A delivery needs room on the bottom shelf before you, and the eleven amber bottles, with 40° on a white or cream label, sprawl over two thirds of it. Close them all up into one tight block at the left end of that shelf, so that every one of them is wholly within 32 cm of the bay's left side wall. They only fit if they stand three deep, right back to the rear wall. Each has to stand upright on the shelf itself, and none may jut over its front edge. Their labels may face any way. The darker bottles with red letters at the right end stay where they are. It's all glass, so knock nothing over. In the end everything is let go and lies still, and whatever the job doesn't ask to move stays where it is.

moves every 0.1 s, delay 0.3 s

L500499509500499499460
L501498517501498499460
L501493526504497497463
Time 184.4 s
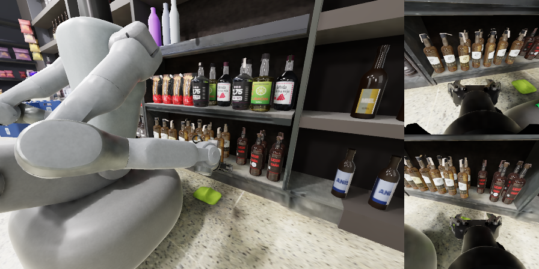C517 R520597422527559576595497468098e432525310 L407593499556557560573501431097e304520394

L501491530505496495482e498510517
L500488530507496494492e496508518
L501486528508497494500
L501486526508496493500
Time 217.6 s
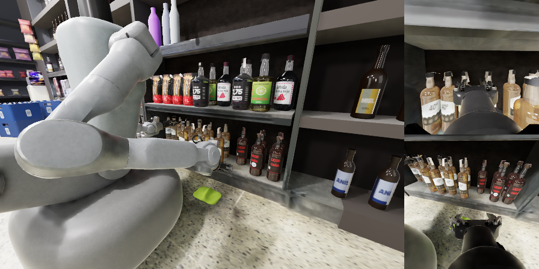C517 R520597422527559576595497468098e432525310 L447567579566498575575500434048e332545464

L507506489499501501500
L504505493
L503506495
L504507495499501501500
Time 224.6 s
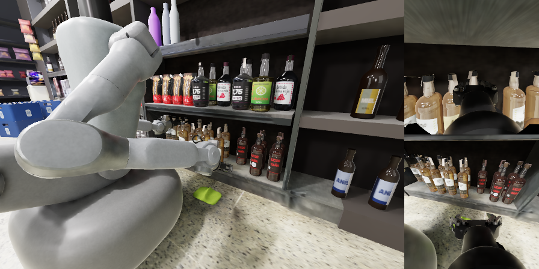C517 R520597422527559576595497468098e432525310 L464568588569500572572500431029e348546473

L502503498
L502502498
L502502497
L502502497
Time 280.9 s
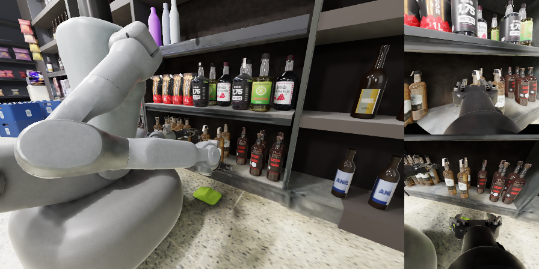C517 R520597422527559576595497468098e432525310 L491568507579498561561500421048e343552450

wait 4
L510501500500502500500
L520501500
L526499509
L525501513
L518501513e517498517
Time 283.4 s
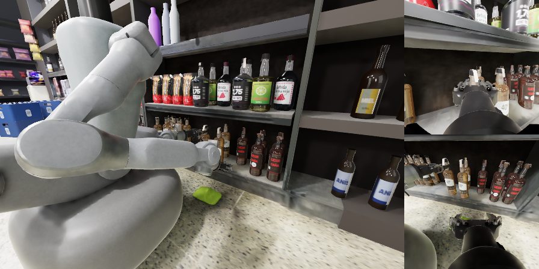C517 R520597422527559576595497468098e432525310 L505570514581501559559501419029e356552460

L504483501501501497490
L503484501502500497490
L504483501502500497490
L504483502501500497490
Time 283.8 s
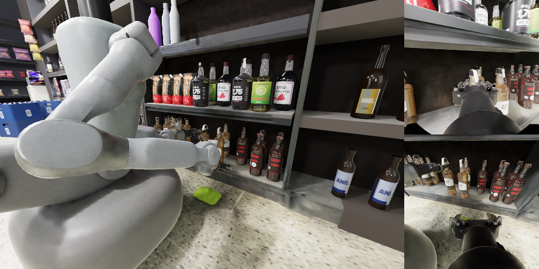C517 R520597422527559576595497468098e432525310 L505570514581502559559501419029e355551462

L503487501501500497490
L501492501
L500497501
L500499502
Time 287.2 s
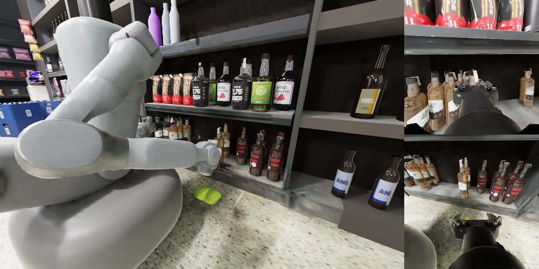C517 R520597422527559576595497468098e432525310 L437565561563500577577500437029e312533466

L468502526500496501490e492494497
L469502525500496501490e493495496
L478503516500497501490
L481502515500498501490
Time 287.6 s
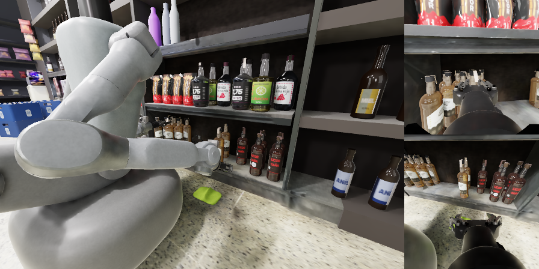C517 R520597422527559576595497468098e432525310 L426565569561500579579500439029e308529467

L481501516500498500490
L478501519500497500490
L482502516
L486503513500498501490
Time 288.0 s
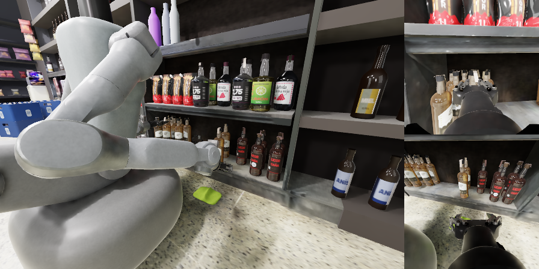C517 R520597422527559576595497468098e432525310 L419565575558501581581500442029e307528466

L487501513
L489499510
L493501507
L495504505
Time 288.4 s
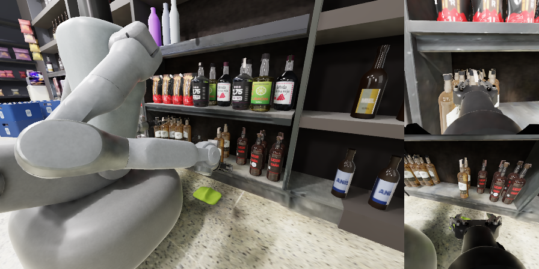C517 R520597422527559576595497468098e432525310 L415566579557501582582500443029e306527467

L495505504
L496506503e503506495
L497507503e504507495
L494507503
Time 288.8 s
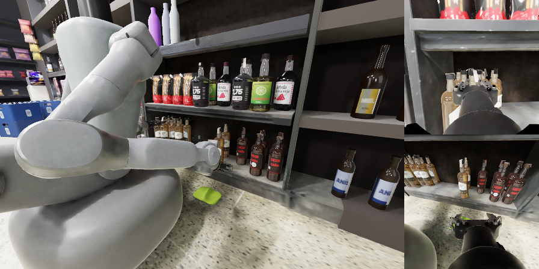C517 R520597422527559576595497468098e432525310 L414567580556501583583500444029e307528467

L493504504
L494501503
L495500503
L495500503
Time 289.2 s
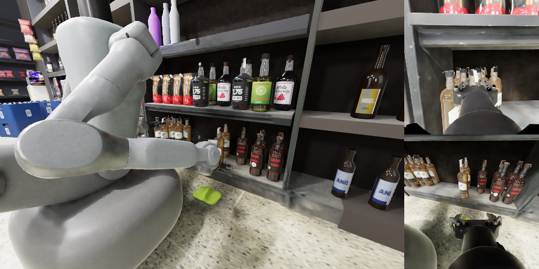C517 R520597422527559576595497468098e432525310 L414569580557501582582500443029e308530466

L495500503
L495500503
L495501502
L497501502
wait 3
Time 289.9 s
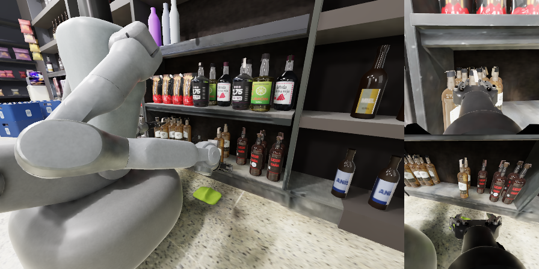C517 R520597422527559576595497468098e432525310 L413570580556501583583500444029e308529466

hold
L500499500500499500520
L499499500500499500520
L495502491500500500517
L488514479498500502505
L485512472
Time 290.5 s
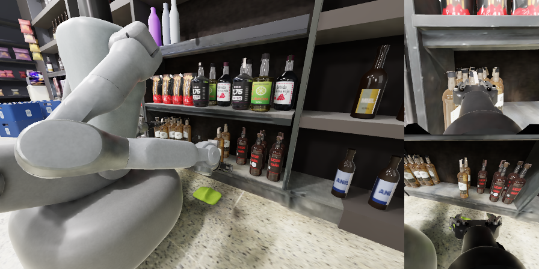C517 R520597422527559576595497468098e432525310 L413565582556498583583500444044e307529465

L485507470499501500500
L496507466e489499478
L506508465499502501500e495504477
L516507467499503500500
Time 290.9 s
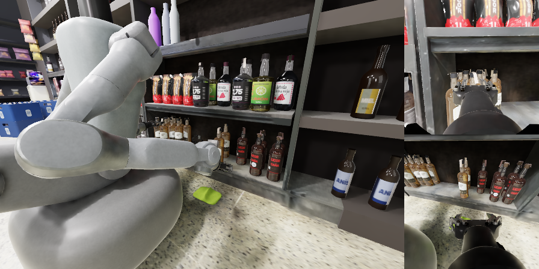C517 R520597422527559576595497468098e432525310 L408566573556497583583500444048e303527461

L520508471498503501500
L525509471498504501500
L526510471498504501500e507511486
L526510473498504501500e509513486
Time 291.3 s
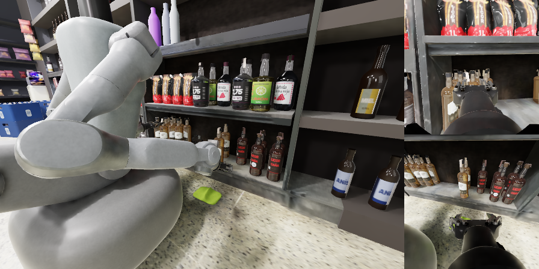C517 R520597422527559576595497468098e432525310 L414566562559496580581501441048e302528455

L526508474498504501500
L527509474498504501500
L529508474498504501500
L528508475498503501500
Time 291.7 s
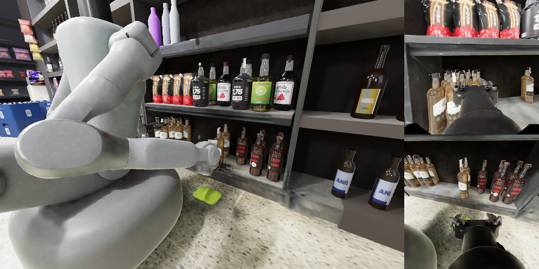C517 R520597422527559576595497468098e432525310 L424566552564497577577501436048e305532452

L528508475498503501500
L528508474498504501500
L528507475498504501500
L528508475498504501500e514512490
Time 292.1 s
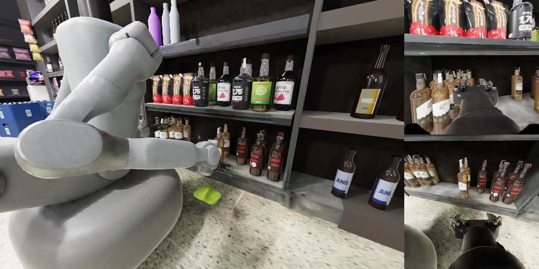C517 R520597422527559576595497468098e432525310 L436566543568497573573501432048e309536450

L529508474498504500500e515512489
L529508475498504501500
L529508475499504502500
L528507475499504501500
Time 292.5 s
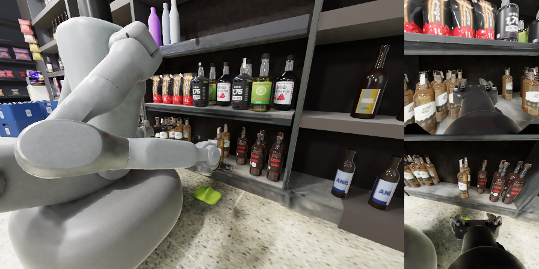C517 R520597422527559576595497468098e432525310 L448566534572497569569500428048e314540448

L528509475498504501500
L528509475498504501500
L529508474499504501500
L529509474499504502500
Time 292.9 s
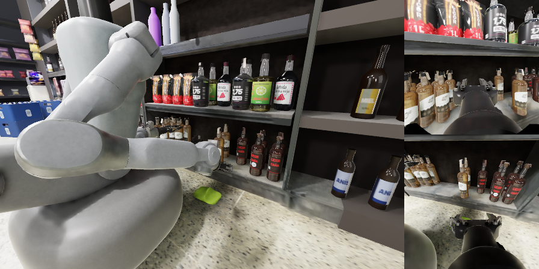C517 R520597422527559576595497468098e432525310 L459566526576497565565501424048e320544447

L529509474498504502500
L528508474498504501500e518509490
L528508474499504501500e519509490
L528509475498504501500
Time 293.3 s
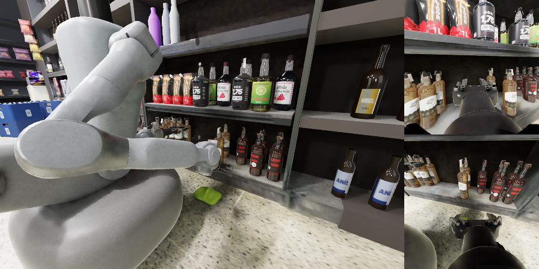C517 R520597422527559576595497468098e432525310 L471566517579497561561501421048e327547446

L529508474498504502500
L530508473499504502500
L529508474499504501500
L528509475499504501500
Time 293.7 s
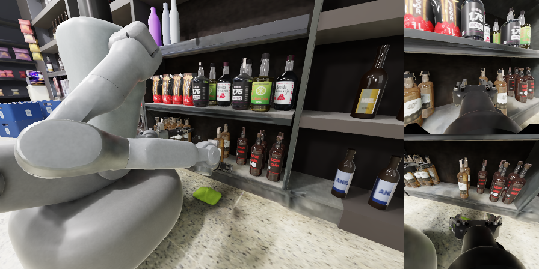C517 R520597422527559576595497468098e432525310 L483566509582497557557500418048e335551443

L529508474499505502500
L530508474499505502500e519503509
L528507476499504501500e519502511
L518508483499502501500
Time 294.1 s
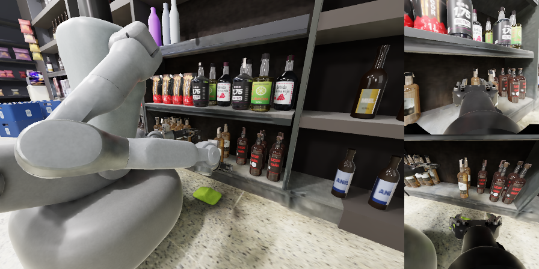C517 R520597422527559576595497468098e432525310 L493566502585497553553500415048e341553443

L515508485499502502500
L516508486499502502500
L517506485e512500511
L513508486499502502500e509499515
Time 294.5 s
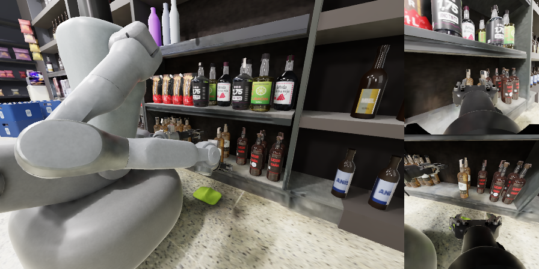C517 R520597422527559576595497468098e432525310 L503567495587497549549500413048e349554447

L507507489500502502500
L506508492
L507508492499501502500
L508506491e506498511
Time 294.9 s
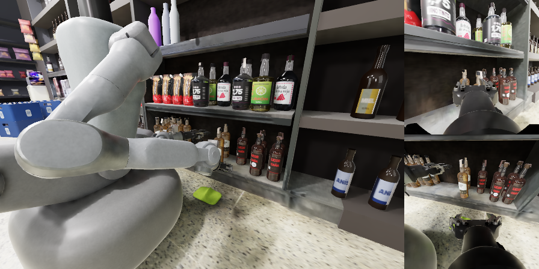C517 R520597422527559576595497468098e432525310 L508566492588497547547500412048e353554450

L507507491499502501500e505498514
L507507491
L507509491
L505507491
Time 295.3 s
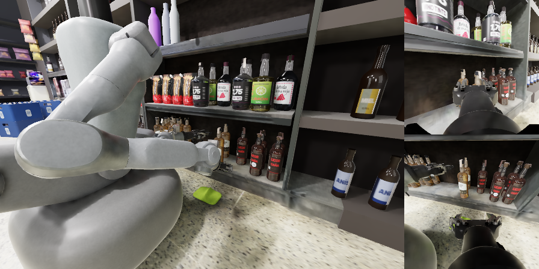C517 R520597422527559576595497468098e432525310 L511566491589497546546500411048e355553452

L502507493e501498508
L500507495e500498508
L500507495
L500507494
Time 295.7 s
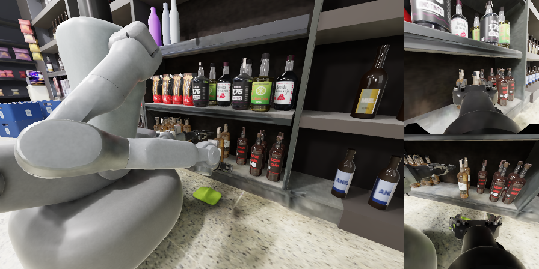C517 R520597422527559576595497468098e432525310 L513566490589497546546499411048e356553454

L500507494
L500506495
L500504497
L500502498
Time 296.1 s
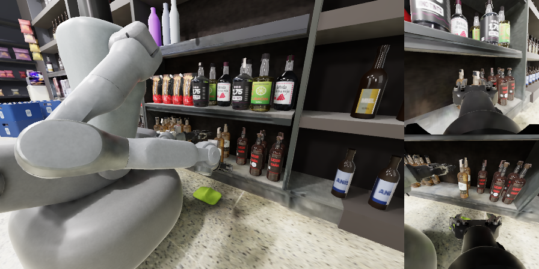C517 R520597422527559576595497468098e432525310 L513567490589498545545500411048e357553456

hold
hold
hold
hold
